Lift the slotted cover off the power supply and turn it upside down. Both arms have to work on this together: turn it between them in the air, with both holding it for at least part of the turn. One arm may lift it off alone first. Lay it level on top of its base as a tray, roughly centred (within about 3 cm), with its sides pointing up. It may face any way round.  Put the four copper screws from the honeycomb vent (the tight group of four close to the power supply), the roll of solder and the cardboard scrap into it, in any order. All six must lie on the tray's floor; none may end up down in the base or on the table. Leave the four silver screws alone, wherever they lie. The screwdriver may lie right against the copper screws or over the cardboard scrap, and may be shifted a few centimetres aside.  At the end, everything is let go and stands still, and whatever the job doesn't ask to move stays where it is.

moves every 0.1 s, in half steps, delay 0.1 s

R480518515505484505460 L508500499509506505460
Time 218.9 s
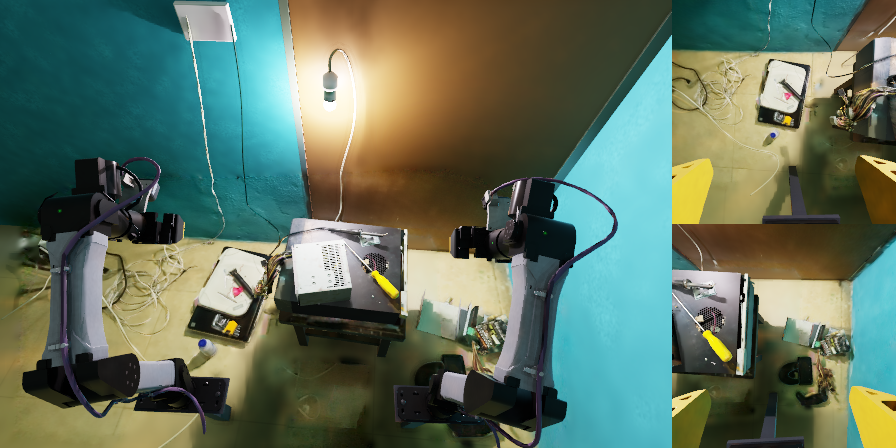C556 R582667349503589546600499495093 L405668357501589546600500498093

R462536531509470511460 L514500500519514511460
R464532529509472511460 L514496500519512511467
R453524538517464512471 L516480504528516516486
R441522547524458515481 L515474508534520519493
R429536551526450520495 L515482506537522523500
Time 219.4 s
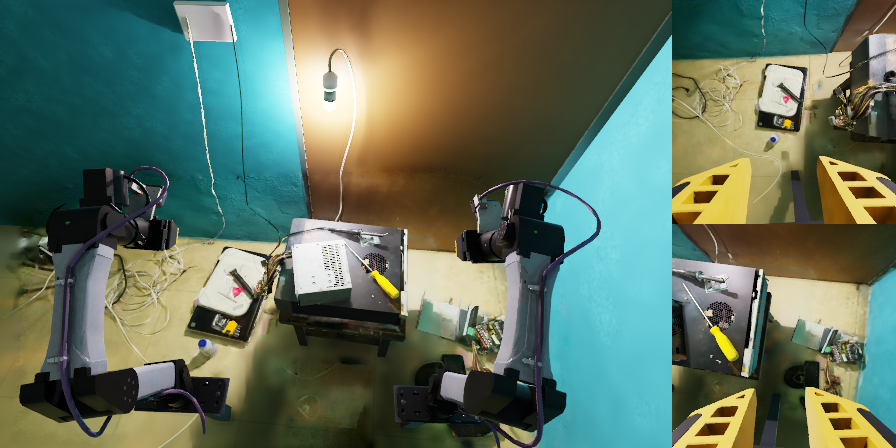C556 R577676353490589545599506510025 L409670355503586551599503490041

R424534554527446522500 L513478508541522526500
R424528558532444520500 L515474512543522526500
R423528560531442522500 L514472516545522526500
R441518547524456517500 L506472517536516521500
R441522547524456517500 L506472517536514521500
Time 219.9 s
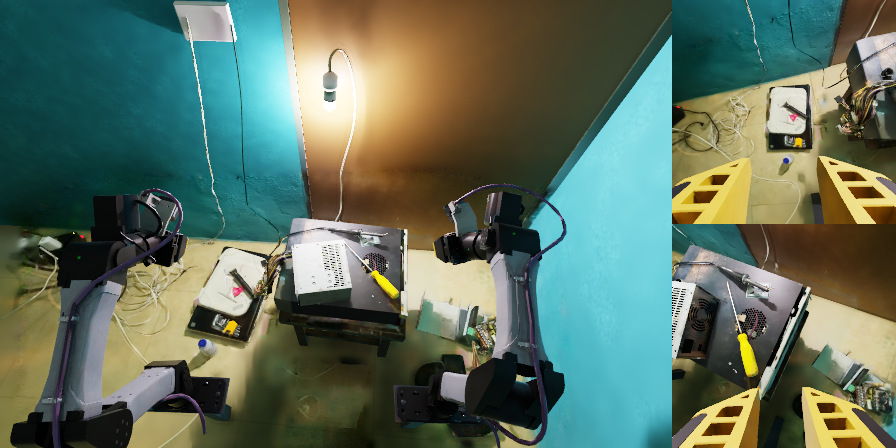C556 R566686361466581547591515538025 L413672354503576565596515477041

R435526546526454520500 L508470517538516521500
R443520537520462517500 L508474513532512518500
R440528538520458519500 L509470511536514521500
R436528542522454519500 L510466513540516521500
R445522531518462517500 L507472511532512518500
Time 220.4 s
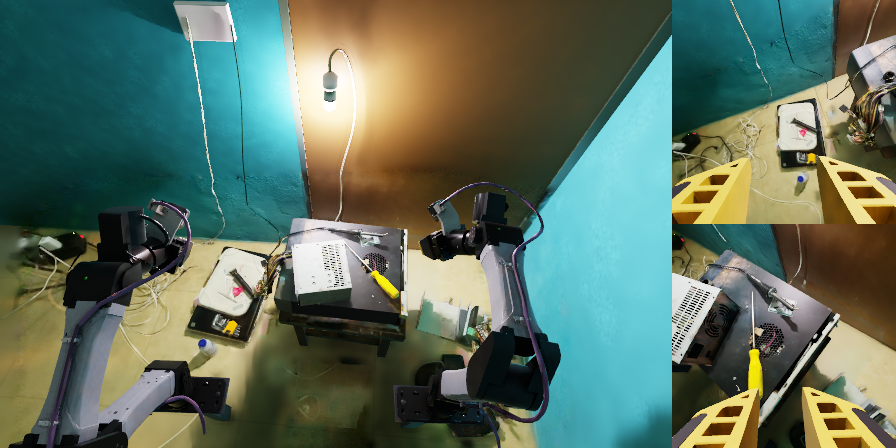C556 R558693368450574546579518558025 L416672354505567574592527470041

R439530532518458519500 L509466511536512519500
R435530534521454521500 L512464514540514519500
R444522527520462519500 L509472511534512517500
R440530526517460520500 L509466509536512517500
R436528528521456523500 L511462511540514519500
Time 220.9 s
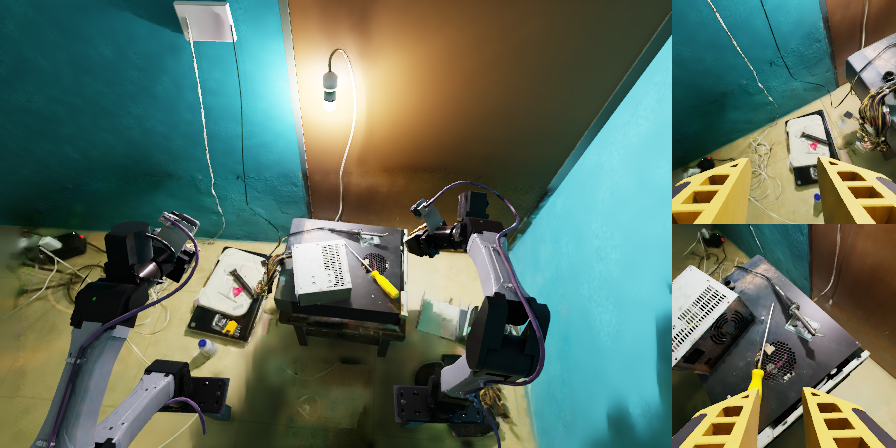C556 R550701374436567538564519575025 L419672354508557582586538466041

R442520525517462520500 L511466510534512517500
R440524526519460523500 L511464510536512517500
R437518532525458524500 L513460512540514517500
R445508531523464521500 L511466510536510517500
R439512534523460523500 L513462508538512517500
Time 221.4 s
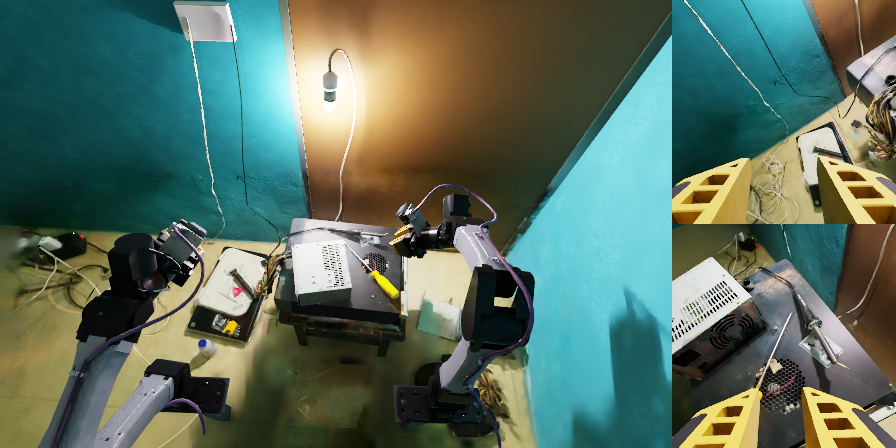C556 R541712379423558526544519588025 L423673354512547587579549463041

R437510536527458526500 L517458508540514517500
R445504531523464523500 L511462508536510515500
R440514526521462525500 L513460506538512515500
R436516528523458525500 L516458504540514515500
R442510525519464525500 L514460504537512513500
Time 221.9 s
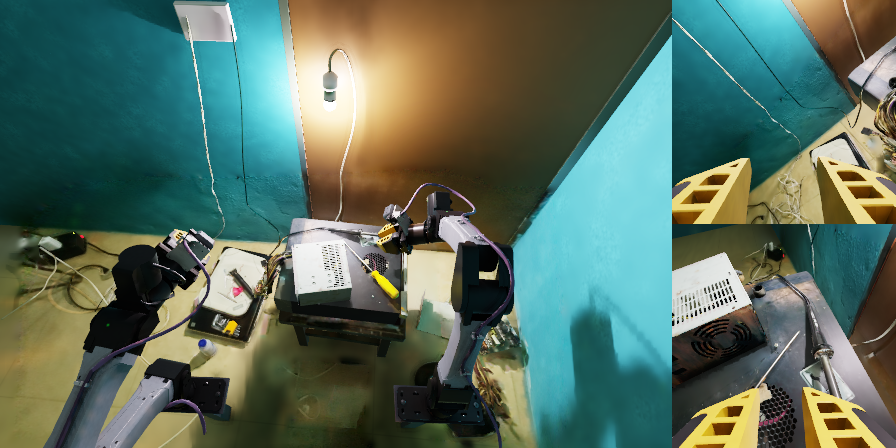C556 R533719387414549516523510597025 L426673354517536592571560463041

R442516510513466524500 L518458502537514513500
R446512497507468523500 L520456503537514511500
R445510501507470523500 L522460499535514511500
R454506494501476520500 L518460498531514508500
R458500482496480518500 L518458498531512508500
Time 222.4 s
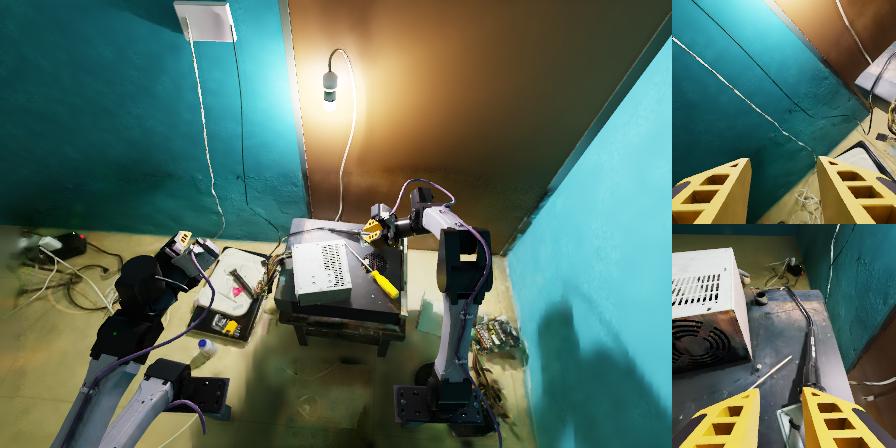C556 R524725391409542505505500600025 L428673354520527594564569466041

R462492479494484515500 L516460498529512506500
R462490479492486513500 L516464498527512506500
R464492479490486513500 L514464498526510505500
R466494479490488513500 L514462498524510505500
R468496480488490513500 L515464496524510503500
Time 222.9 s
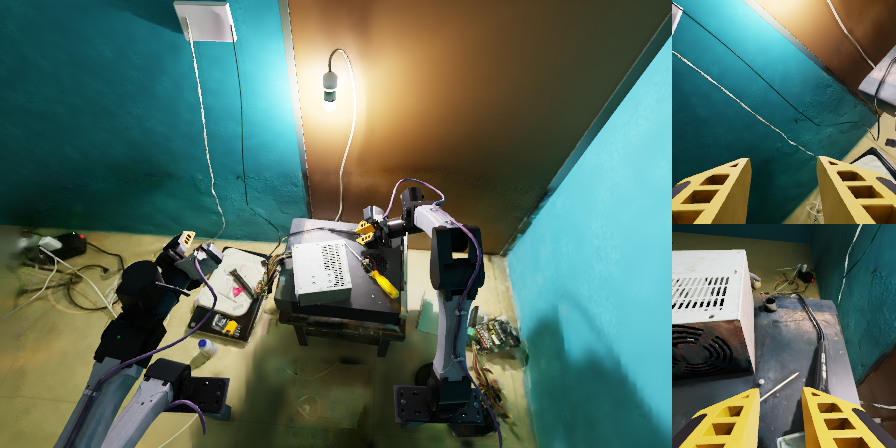C556 R519726391408540499497496600025 L429673354523521595559574469041

R471494478488490513500 L515464496524510503500
R470496480486490512500 L515468496522510503500
R476496483487492510500 L513466496520508503500
R482494483487494510500 L511466495518508500500
R488490484487496510500 L509466495516506500500
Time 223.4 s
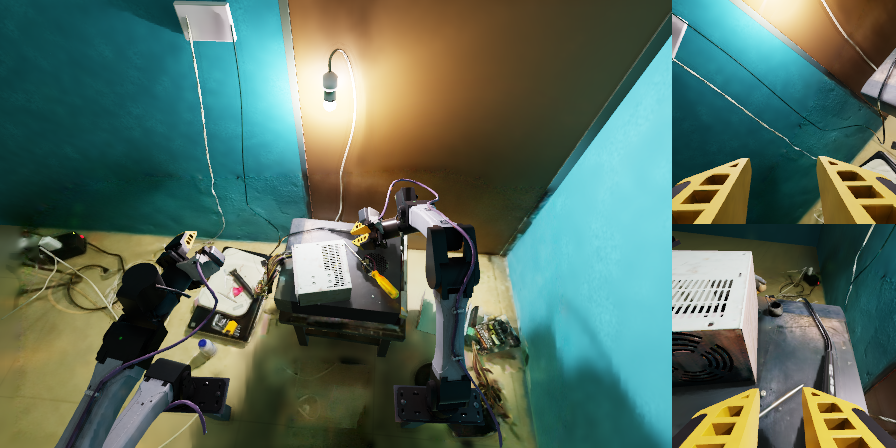C556 R516726390408539496494496600025 L430672354525518595557577470041

R488490484487496510500 L509468495516506500500
R488490484487496510500 L506474497514504500500
R488490486487498510500 L504482499508502499500
R490492487489498509500 L502492500
R491496489491498507500
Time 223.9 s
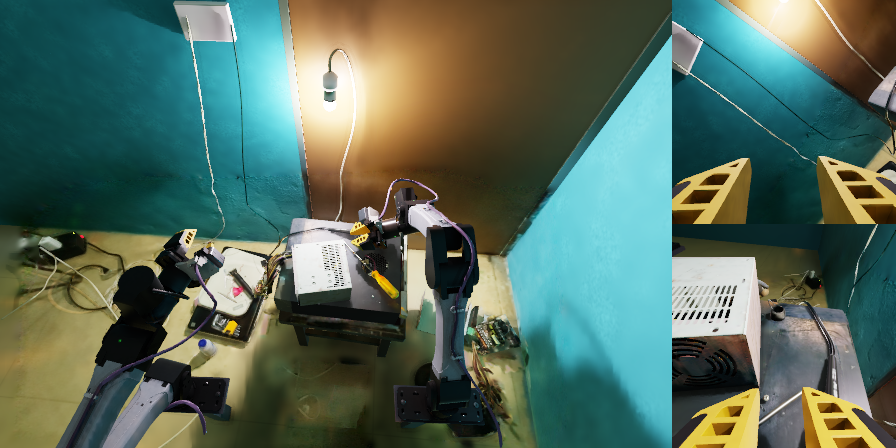C556 R516725389407536494493498600025 L431668354528512595556578474041

R497500492492498503500
hold
hold
hold
hold
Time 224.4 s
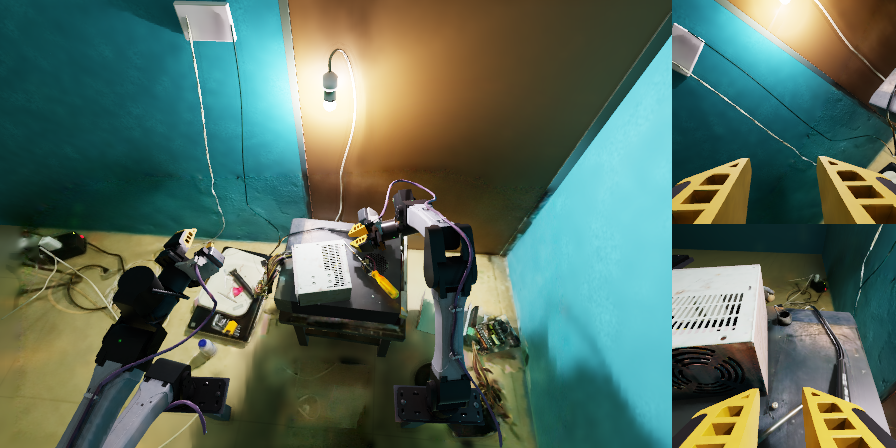C556 R515725387406534492492503600025 L431668354528511595556578474041

hold
hold
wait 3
R493498495502498500500 L508500497509506505500
R484496486502496500500 L519500494520514513500
R474496480502494500500 L527502494528520518500
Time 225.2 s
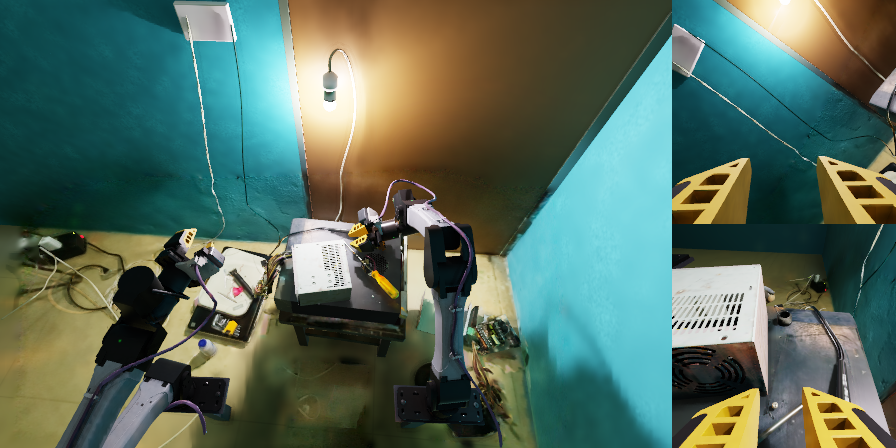C556 R515725387406534491492502600025 L432668353529509595555580476041

R469496476502492500500 L533502492532522520500
R469496474502492500500 L535494493536522521500
R473496476502492500500 L536490491538524521500
R484494484 L536488491540524521500
R491494489 L536488489542524522500
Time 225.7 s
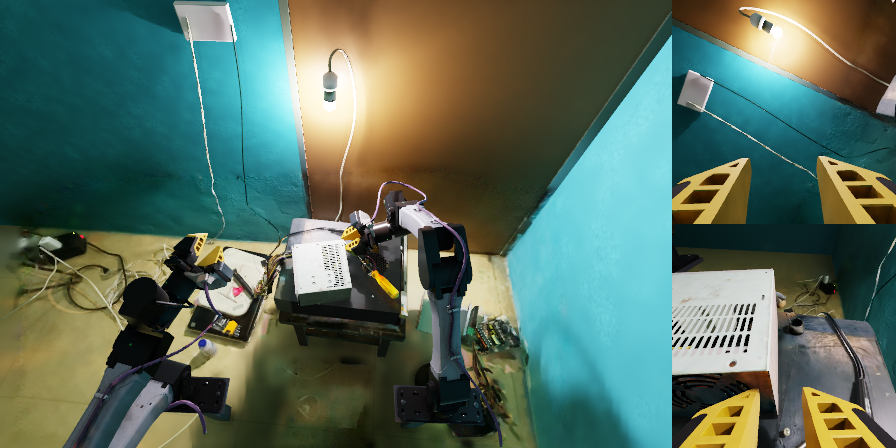C556 R509726384407534486486503599025 L438670352542497591542590484041

R499494494502498500475 L536488487542524522500
R499494494502500500475 L534490488540524521500
R499476492502500500492 L534494488539524523500
R501460494 L534498490537522523500
R501434492 L532500488537522523500
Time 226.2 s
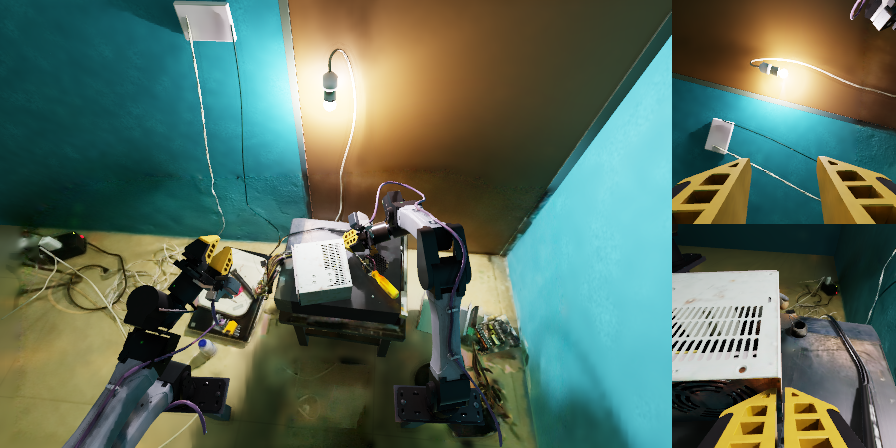C556 R509725383407534486485502599001 L445668350557483581529596500041

R502408488 L530498486540520521500
R500380486 L528500486540520521500
R498358486 L526500485538518521500
R498374488499500506499 L518498486530514516500
R498380486493502505499 L518498484530514516500
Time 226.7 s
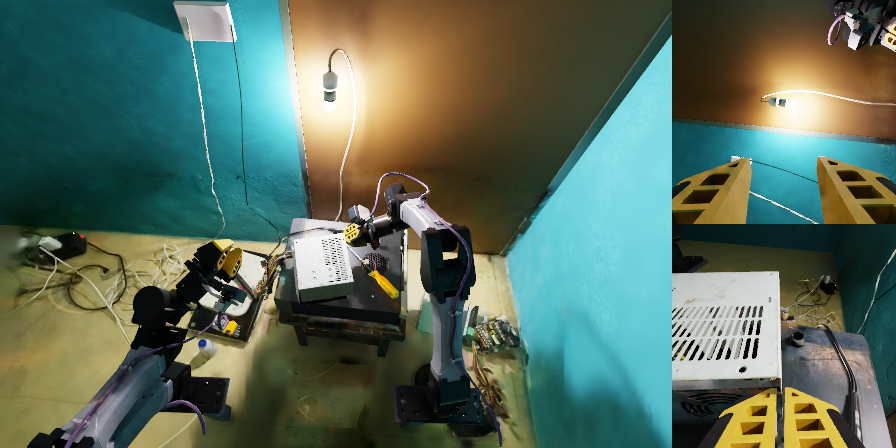C556 R509714383408537487485500599001 L451668348570476567518597516041

R498384482487502506499 L520504487530516518500
R499400478473506504499 L524510487532516520500
R501410476463510505499 L524514489533518523500
R502426470453514506499 L524514485536518521500
R502434468443516506499 L524512483538518521500
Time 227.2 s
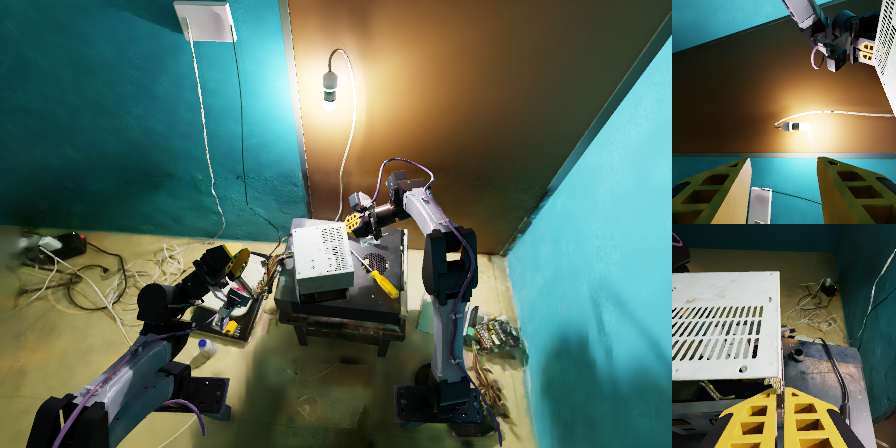C556 R509705383408537485488509599001 L457669347580474554510594531041

R503434464436516508499 L525506481540520521500
R503434462434518509499 L525504479540520521500
R503430464436518510499 L524504483540520521500
R503428466440520512499 L526498485540520519500
R501428462440520512499 L528496488540520519500
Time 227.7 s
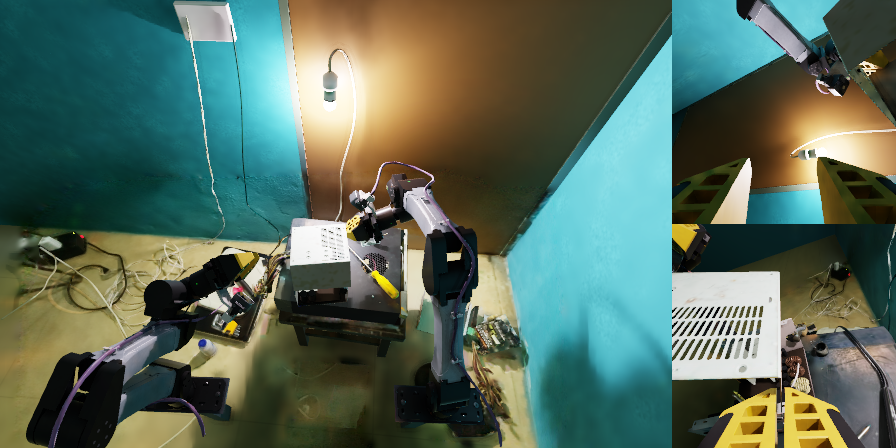C556 R509704379408535481497541591001 L462671343590474536505587550041

R501428460444518513499 L526498487536518517500
R500430468454516514499 L519500490528514514500
R499436474462514513499 L519504496519510511500
R499440474468512514499 L518504502511506508500
R501440476470512514499 L521504507507504505500
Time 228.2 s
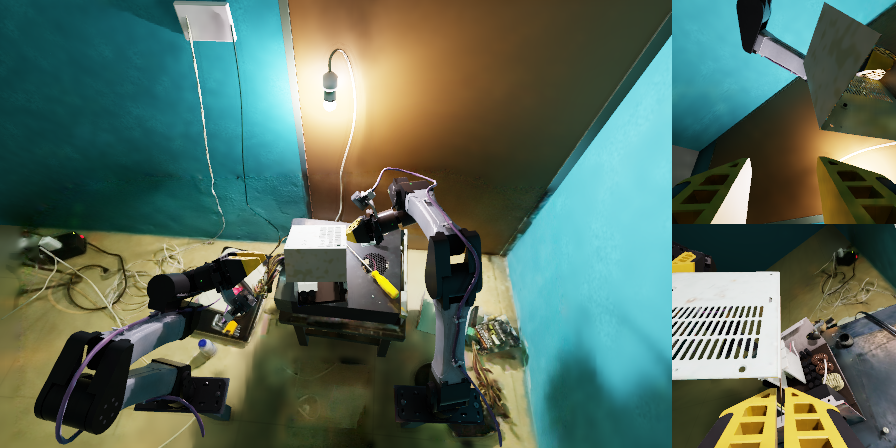C556 R510701375407531480504562579001 L466670340594476522504576565041

R501440476472510514499 L521506511505504505500
R501440478474510515499 L519508513503502506500
R500442482480508513499 L512508514
R500444484486508514499 L506510515
R500444486490506515500 L504514517492498503500
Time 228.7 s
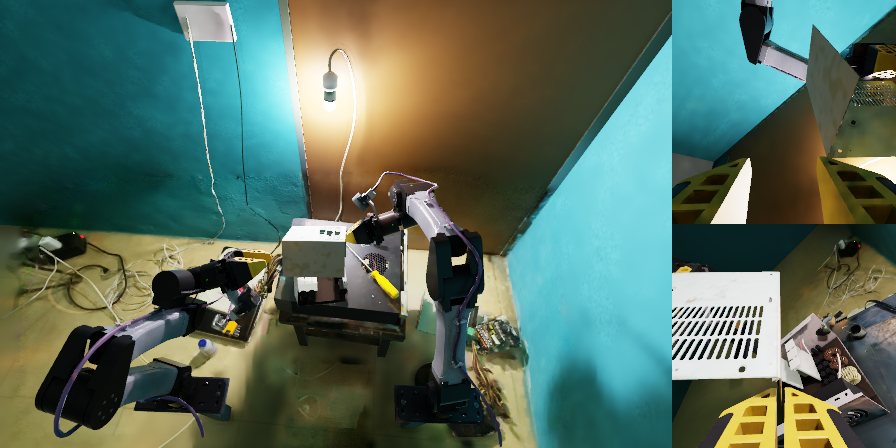C556 R510699373407530480507570571001 L469669340595476517505570571041

R500446486494506515499 L504514517490498503500
R499446490496506516499 L504514517490498503500
R499452492496504514499 L504514519490498503500
R500466498498504512500 L502514516488498502500
R502486500497502508499 L502512514490498503500
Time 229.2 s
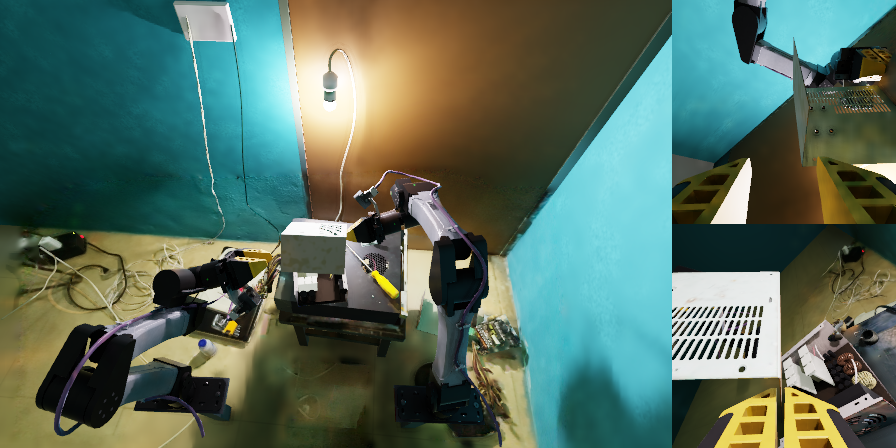C556 R509693371405524481504572569001 L469670341596477518505571570041

L501508508492498501500
R504504503 L499504506
R502506502 L499500504
R500506502
R500506502
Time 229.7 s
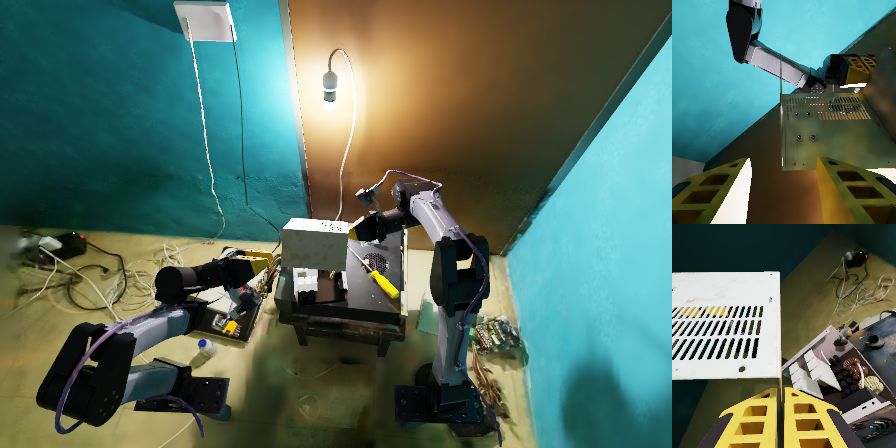C556 R510692371404522482504573568001 L469671341596478519504574567041

R500506502
R500506502 L498498502
R500506502
R500506502
R500506502
R500506502
R500506502
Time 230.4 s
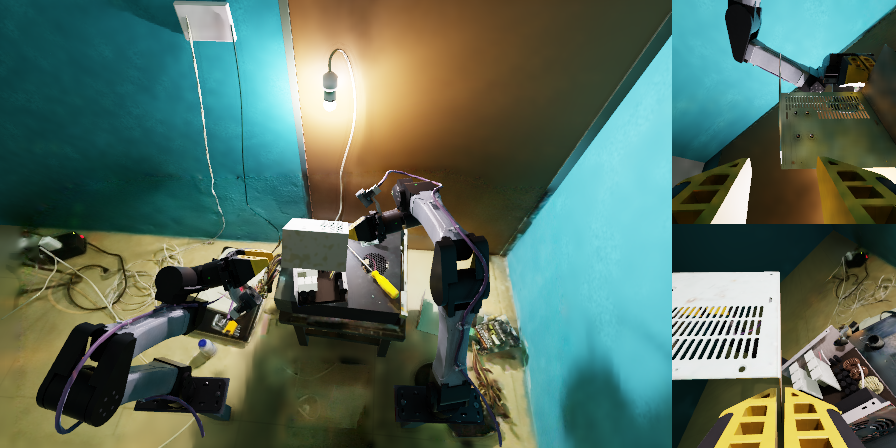C556 R510692371404522482503573569001 L469671342596478519504574567041

R500506502
R500506502
R500506502
R500506502
R500504502
R500504502 L520488505
L537478509503500496500
L551474513
L550482521
L543492524496494501500
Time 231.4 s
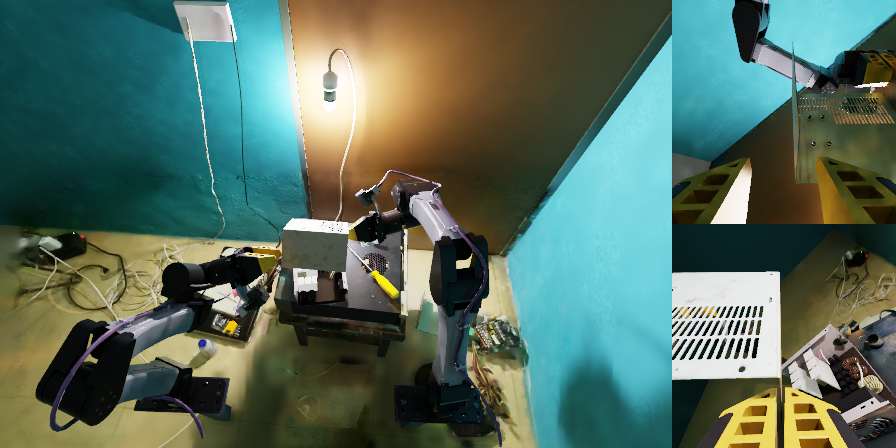C556 R510692371404522481504573568001 L476666342595475516507572569041

L541498524496494501500
L528502518496496503500
L514506514497496504500
L505504509497496504460
L505504505499498504460
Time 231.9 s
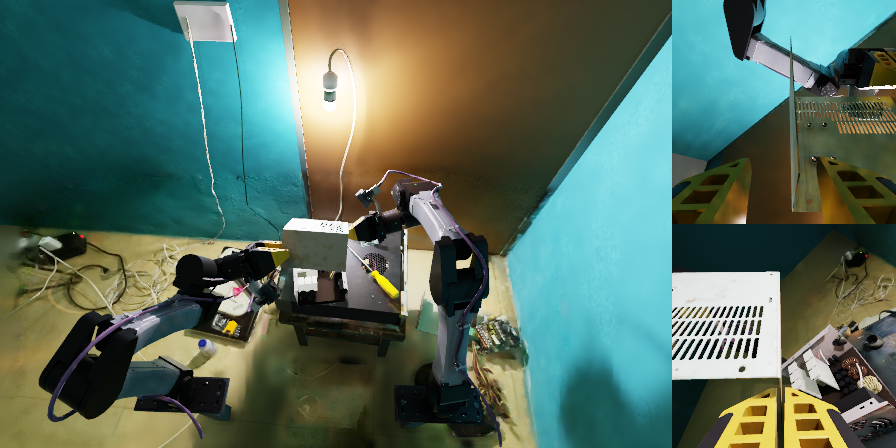C556 R510692371404522481504573569001 L480666344595475519506573568016

L504502503500500502484
L504496497
L504496497
L504496497
L504496497
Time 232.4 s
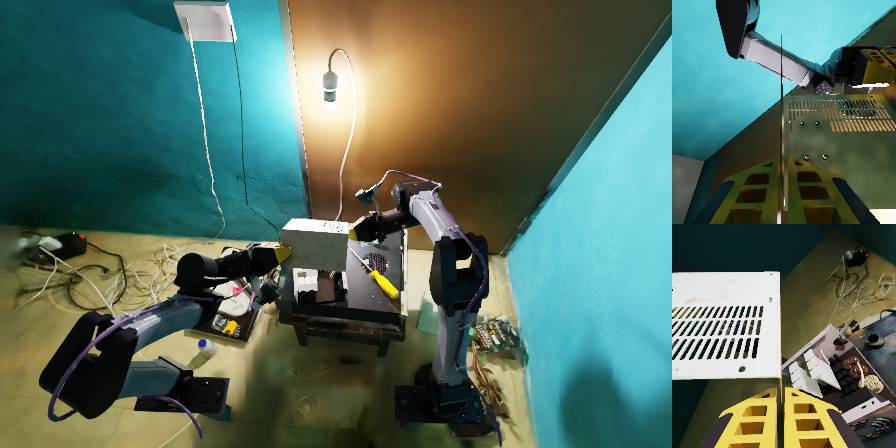C556 R510692371404522481504573568001 L480667345595476520504574567002

L503498496
R499506496494502497499 L500496500494504499500
R499510490486504496499 L497494504486506498500
R499516480471506494499 L492492511471508494500
R500522468457508492499 L488490517457512492499
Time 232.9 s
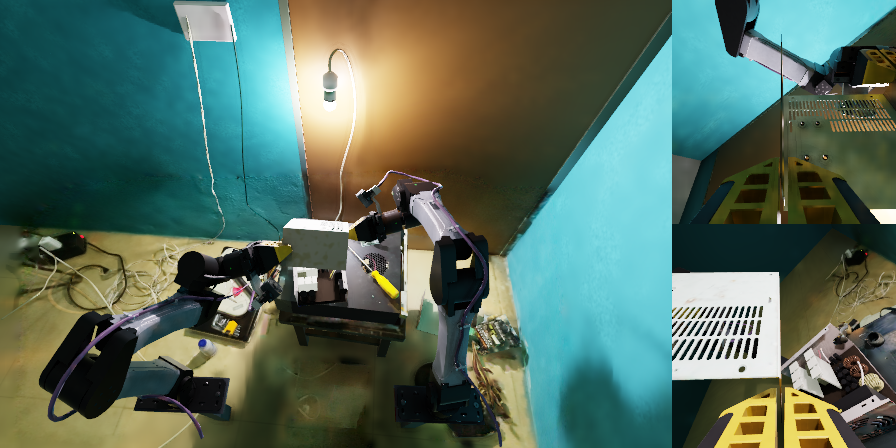C556 R510694371404522481505577563001 L480667346595477521505578563002

R501518462451510489499 L485488522449514489499
R502510458449510489499 L483484522447514489499
R500504458449510487499 L483484520449516487499
R500502456449510487499 L483486522447514487500
R500504456447512489499 L483492524445514487499
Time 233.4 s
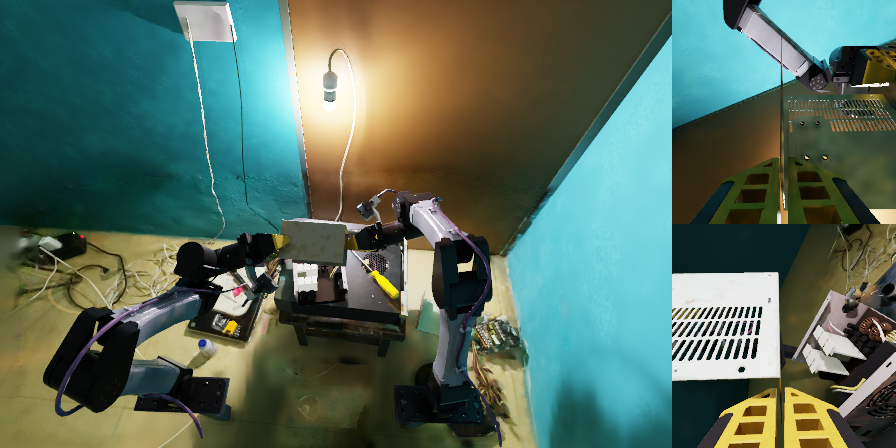C556 R511698365404521480513593534001 L479666352595479523512594533002

R498502453447510489499 L483494524445514487499
R496498455447510489499 L480498526445514487499
R494496457447510489499 L480500528445512487499
R494494455447510489499 L480504526445512487499
R494490455447510489499 L480504526445512487499
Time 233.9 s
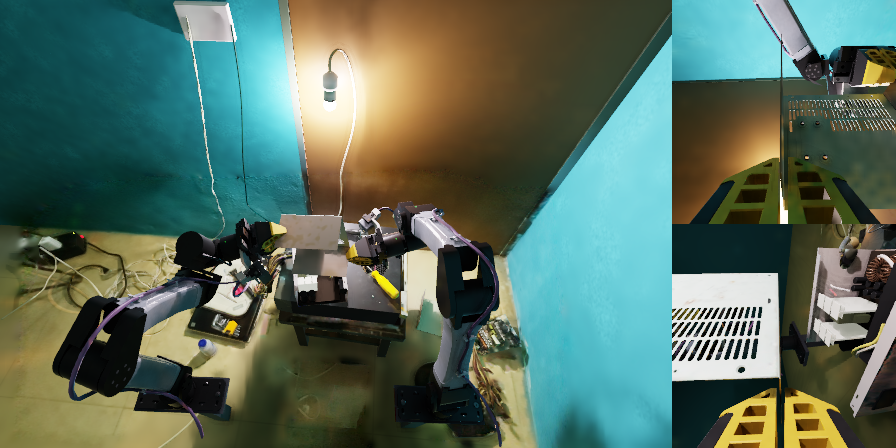C556 R511699357404519480520598498001 L476668358596482523519598497002

R492488455447510489499 L482508526445512487499
R492486457447510489499 L482510526445512487500
R492484457447510489499 L482516526445512487499
R489482458447510489499 L482518526445510487500
R489480460447510489499 L485522524445510487499
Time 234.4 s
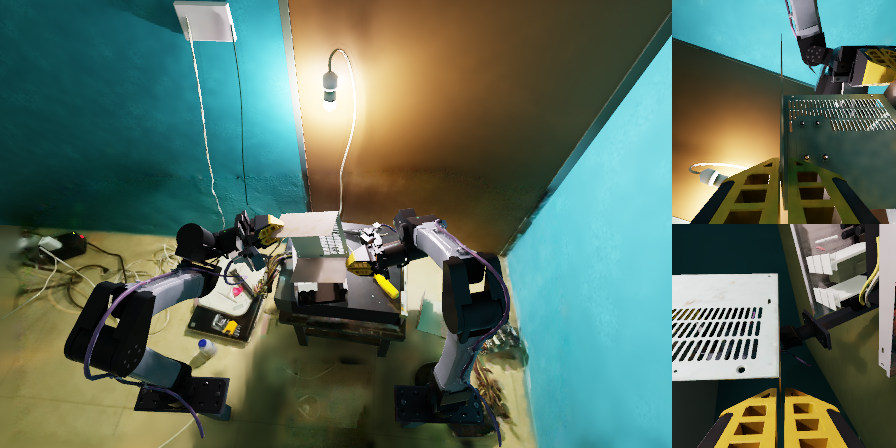C556 R510697350404519480525589463001 L475671364596484523524590462002

R487478460447510489499 L485524522445510487500
R487476464447510491499 L485526522445510487499
R485476464447510491499 L485528520445510489500
R484476468451508491499 L485528518447508489499
R486476472457506492499 L488526515455508490499
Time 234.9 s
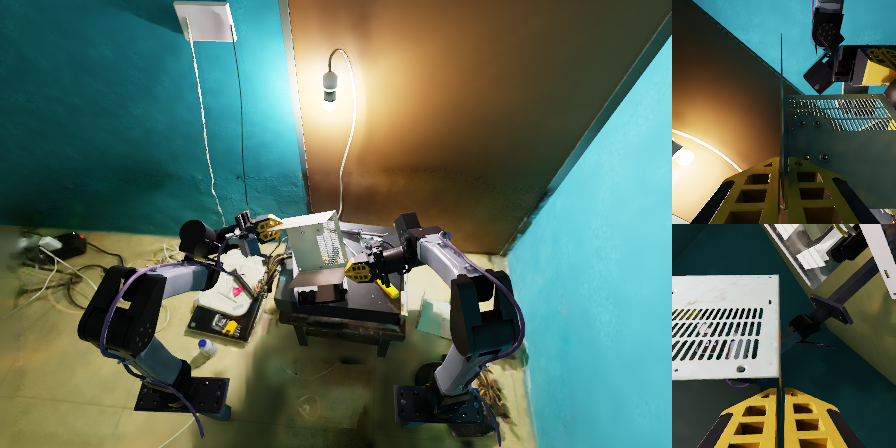C556 R509694345403518481526569432001 L473677368596486522526569432002

R487480476463506493499 L488522513463506491499
R488486480476504497499 L491514507477504493500
R488488480482502498499 L492512503481504493500
R488486482484502498499 L492510503483502494500
R488486482482502498499 L491510505481502493500
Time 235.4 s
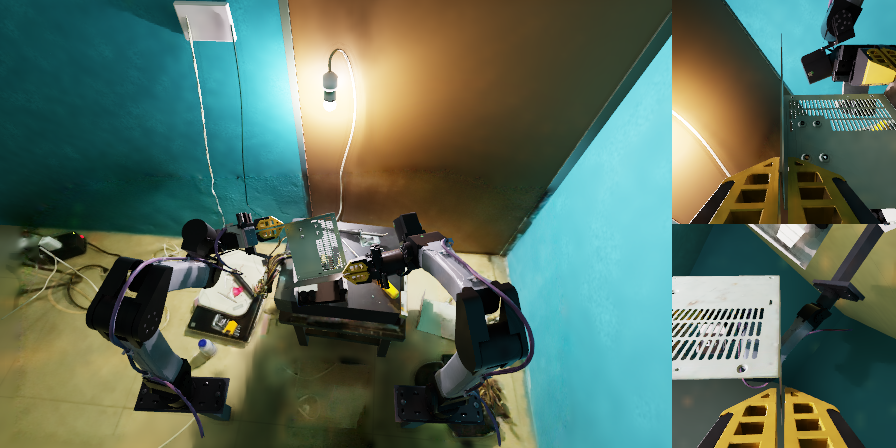C556 R508692343403517481525552419001 L472681371597488522526552418002

R490484483482502498499 L491510505481502493499
R490486485486502498499 L489508505485502494499
R492490487494500499499 L492504503493500495500
R494492487 L492498501
R494494487 L492494501
